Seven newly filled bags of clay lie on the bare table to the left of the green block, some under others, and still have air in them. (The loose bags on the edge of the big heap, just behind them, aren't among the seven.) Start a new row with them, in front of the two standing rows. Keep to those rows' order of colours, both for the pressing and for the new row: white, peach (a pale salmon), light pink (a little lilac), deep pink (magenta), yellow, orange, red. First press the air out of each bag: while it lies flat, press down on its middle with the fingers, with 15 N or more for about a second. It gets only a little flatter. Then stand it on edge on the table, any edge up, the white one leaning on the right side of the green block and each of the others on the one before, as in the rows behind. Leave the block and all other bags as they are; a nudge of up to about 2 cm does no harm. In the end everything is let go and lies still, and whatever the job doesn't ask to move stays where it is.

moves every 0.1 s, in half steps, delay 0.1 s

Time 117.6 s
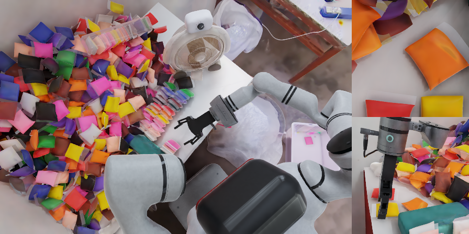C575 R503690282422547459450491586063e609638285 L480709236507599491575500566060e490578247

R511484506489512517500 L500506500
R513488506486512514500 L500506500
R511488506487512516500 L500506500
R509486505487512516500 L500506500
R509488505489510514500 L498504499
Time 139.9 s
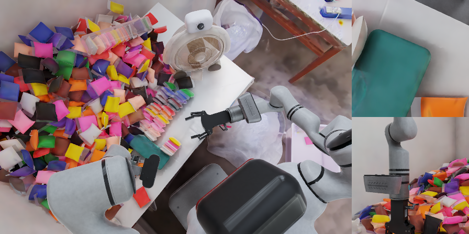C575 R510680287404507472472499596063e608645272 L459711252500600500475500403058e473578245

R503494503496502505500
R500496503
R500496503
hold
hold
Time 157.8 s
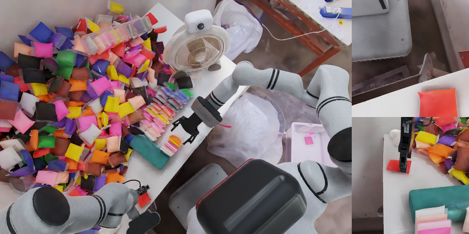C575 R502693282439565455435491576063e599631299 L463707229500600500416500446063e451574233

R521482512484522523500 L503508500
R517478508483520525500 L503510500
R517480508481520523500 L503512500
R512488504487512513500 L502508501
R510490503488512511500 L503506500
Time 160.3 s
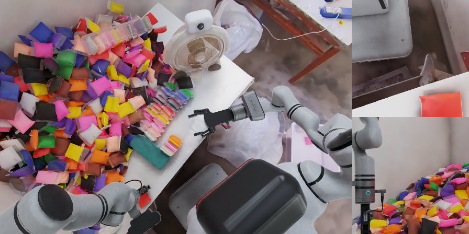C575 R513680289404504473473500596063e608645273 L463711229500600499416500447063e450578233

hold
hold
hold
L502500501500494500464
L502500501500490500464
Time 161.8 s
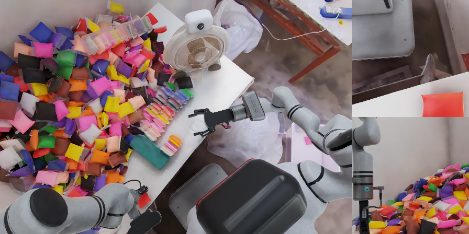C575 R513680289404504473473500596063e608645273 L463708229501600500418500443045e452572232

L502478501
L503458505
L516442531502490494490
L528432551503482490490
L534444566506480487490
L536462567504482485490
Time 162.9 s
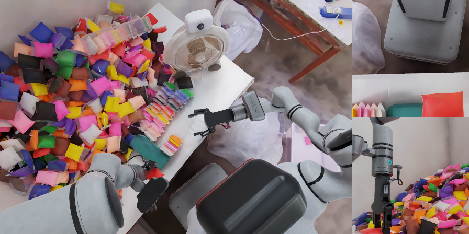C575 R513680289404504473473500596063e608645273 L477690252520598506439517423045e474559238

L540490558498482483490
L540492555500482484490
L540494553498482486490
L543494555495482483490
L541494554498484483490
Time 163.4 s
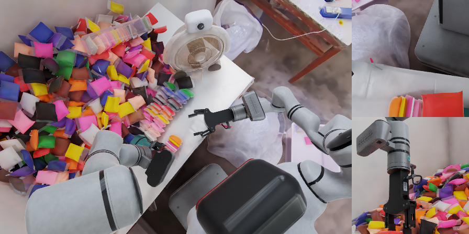C575 R513680289404504473473500596063e608645273 L488687268532594509457524413045e478564241

L542498549497480482490
L547498550495476478490
L535498536495484483490
L533500526494484482490
L538500533492478478490
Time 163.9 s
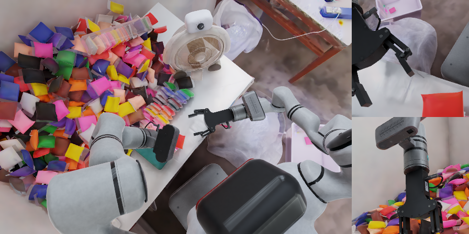C575 R513680289404504473473500596063e608645273 L497686279545589513476526406045e477571244

L538500533490474474490
L534502525489474473490
L527502517489476473490
L524500512489476473490
L521500509487476472490
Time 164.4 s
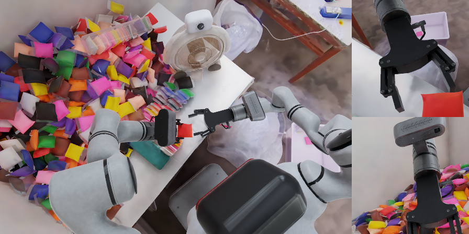C575 R513680289404504473473500596063e608645273 L505686286561578517503519402045e471581245

L518500509485476470490
L513500506484478472490
L516498505485478470490
R501500496 L517496508489482476490
R501502496 L517494511491486480490e494536495
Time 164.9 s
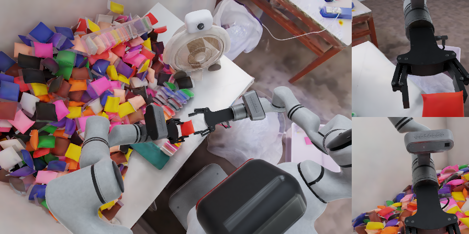C575 R513679290403504474474501597063e608645272 L507687286573566520524503403045e465591243

R499502494 L516490513496492486490
R501502496 L517492508501498493490
L507502498
L504500501
L506498502
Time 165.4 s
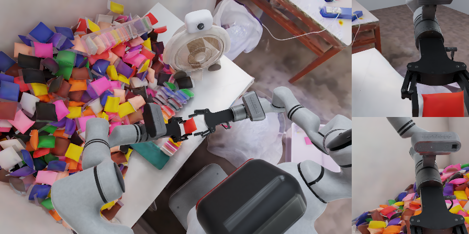C575 R513680289404504473473501596063e608645272 L509686288576561521527500404044e465594243

L507498503
L506500502
hold
hold
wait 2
R497500500502498501465
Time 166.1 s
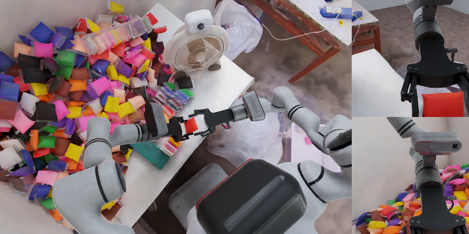C575 R513680289404504473473501596063e608645273 L510686288576561521527501404044e465594243

R496500502502498501465
R496498502500500500475
R497498500499500502484
R497498500499500502486
R497496500499500502486
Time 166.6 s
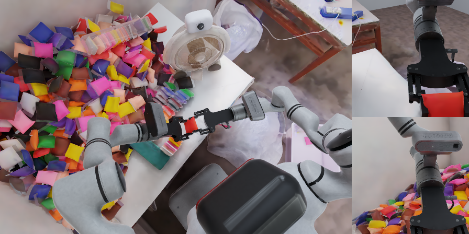C575 R513680289404504473473500596043e607645273 L510686289576562522527500404044e465594243

R497498500500500500486
hold
hold
hold
L501498498500500500520
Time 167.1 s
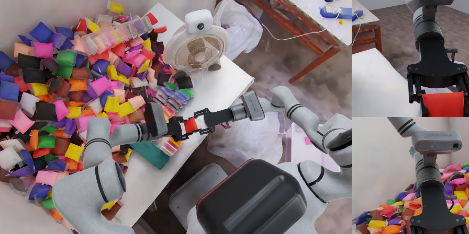C575 R512680289404504473473500596043e607645273 L510686289576562522527501404044e465594243

L501498498500500500520
L498496499498500499516
L490498500
L482494493
L476490488
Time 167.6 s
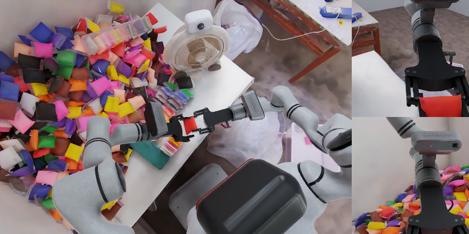C575 R512679289404503473473500596043e607645273 L510685288577561521526500404063e464593243

L470486489
L473486486
L474488481500498503500
L474490481499498504500
L473490483
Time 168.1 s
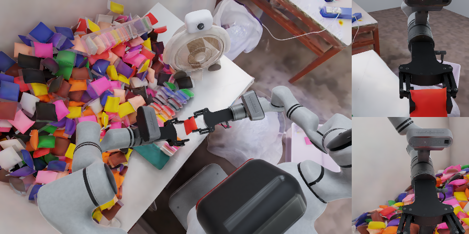C575 R512680289404504473473500596042e607645273 L505681283576561521527499404063e462589242

L476492486
R498504499504498495490 L478494482499500504500
R494510498508494491490 L479496478
R494514501508494486490 L478496477
R494516501508494486490 L476496476499498504500
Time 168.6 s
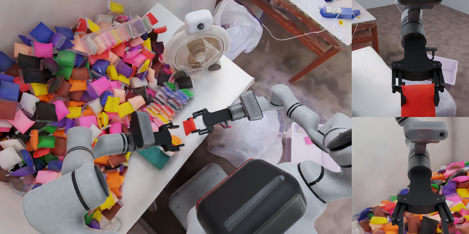C575 R511681289405508471470499596042e608644274 L501680279575563520526500403063e460585241

R497514500509494489490 L478496480
R494516501510492488490 L479496481
R492518501511492486490 L479498478499500504500
R492520501511492486490 L479500475
R493518499510492485490 L479498478
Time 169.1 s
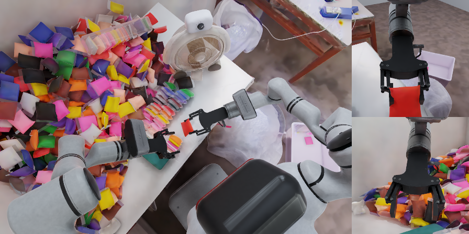C575 R509685288409522465463494593042e609642278 L497679273574564520526500403063e458581239

R490520500512490482490 L480500477499498504500
R490526500515488481490 L480502477
R492524501514488483490 L481502479499498504500
R490524500514488483490 L481502482501498506500
R488524498515486481490 L484502482498498506500
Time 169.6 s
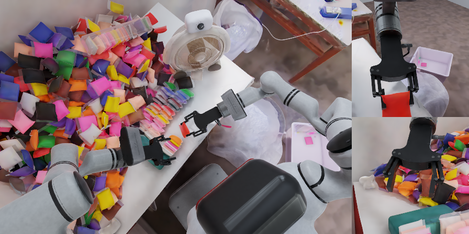C575 R506691287417540460454492588042e608639285 L494679267572566520527500404063e456579238

R490524500515486481490 L486502486e506490502
R490520500514488483490 L488502490499500504500
R491518498513488484490 L492502491
R493516499511488486490 L492500494499500504500
R493514502510490488490 L491502492
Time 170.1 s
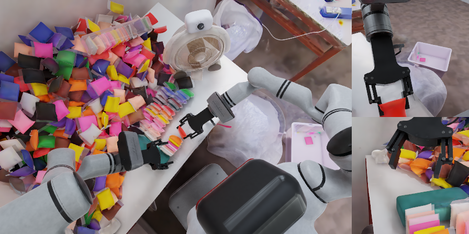C575 R504697285429556456443491582042e603636293 L492679264571568519527499404063e457577238

R493512499510490488490 L489502494
R494510498510488488490 L491502492499498504500
R494508498510488488490 L491502492
R496508499510490488490 L493502497
R496506499510488488490 L490504497499500504500
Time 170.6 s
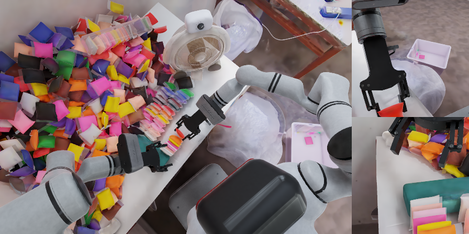C575 R502700284440566455435493575042e597632299 L491679263569569519527500404063e457576238

R496506499510488485490 L491504495
R496504499510488485490 L493502497499500504500
R496504499509488489490 L493502497
R496502499508486486490 L493502497501498506500
R497504497511482480490 L491502495499498507500
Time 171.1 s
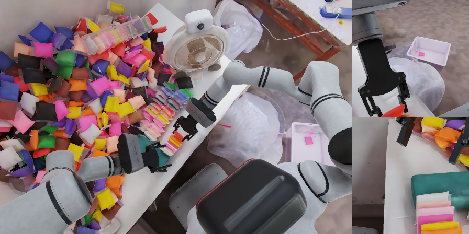C575 R502701283455576454426497568042e588628305 L490679262568571518526500404063e458575238

R494500495510484485490 L491500498
R492500494506490492490 L491502498499500504500
R497502495504496495490 L491504495498500506500
R497500495 L491502495498498506500
R495500493 L491502495
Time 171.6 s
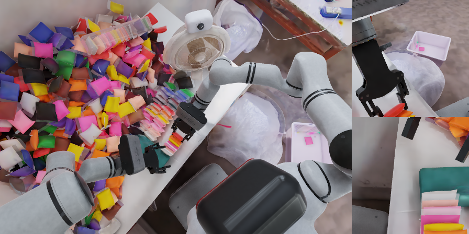C575 R501702282465582455421500562042e580625308 L490679261565574518526500404063e459573238

R495502496 L493502497
R495504496 L493502499
R497504497499500502523 L493502499
R497504497499500502523 L494502501
R498502499500502500517 L494502501
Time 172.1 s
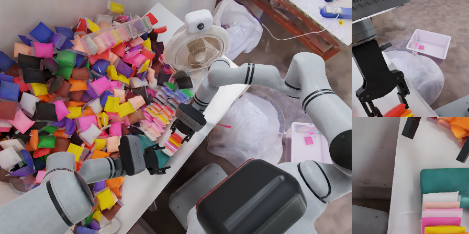C575 R500702282464582455421499561060e580625308 L489680261565574518527500404063e459572238

L496500499
hold
hold
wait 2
R505492507
R507484511
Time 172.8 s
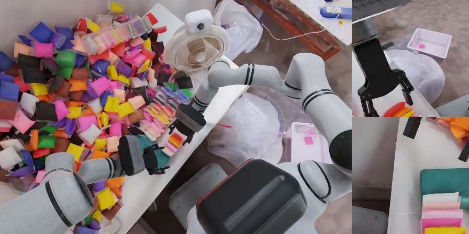C575 R500702282464582455421499562063e580625308 L489680261564574518527500404063e459572238

R510478513
R510474513
R512474514
R512474514
R507482511
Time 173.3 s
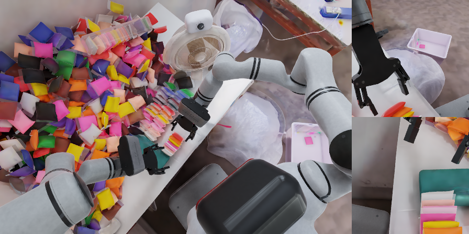C575 R503696285464582455421499562063e583622310 L489680261564574518527500404063e459572238

R507482511
R510478510
R510474513
R510474513
R505482509
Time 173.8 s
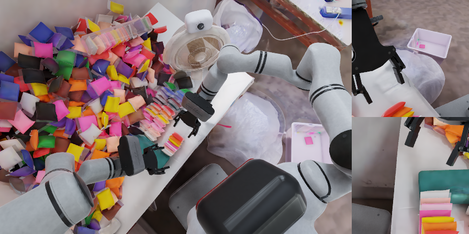C575 R505691288464582455421500562063e585619311 L489680261564574518527500404063e459572238

R505484509
R505480509
R504486508
R502494501
hold
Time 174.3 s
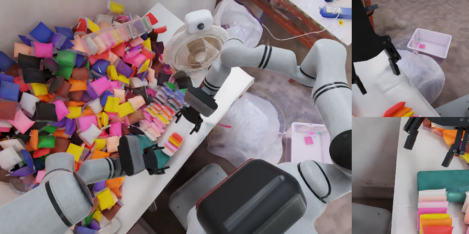C575 R506688289464582455421500562063e586617312 L489680261564574518527500404063e459572238

hold
hold
hold
hold
hold
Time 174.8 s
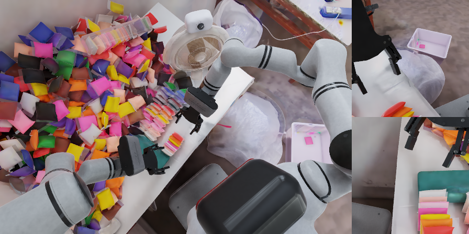C575 R506688289464582455421500562063e586617312 L489680261564574518527500404063e459572238

hold
hold
hold
hold
hold
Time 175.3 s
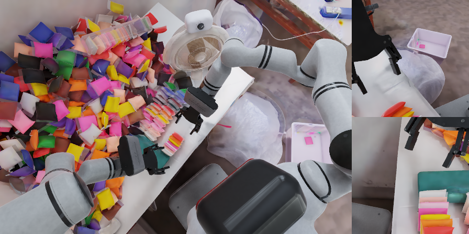C575 R506688289464582455421500562063e586617312 L489680261564574518527500404063e459572238

hold
hold
hold
hold
hold
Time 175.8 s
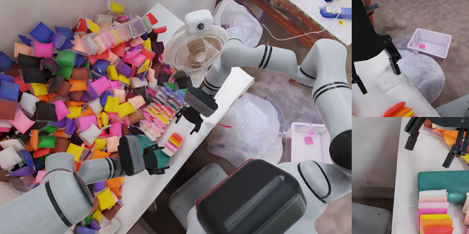C575 R506688289464582455421500562063e586617312 L489680261564574518527500404063e459572238

done
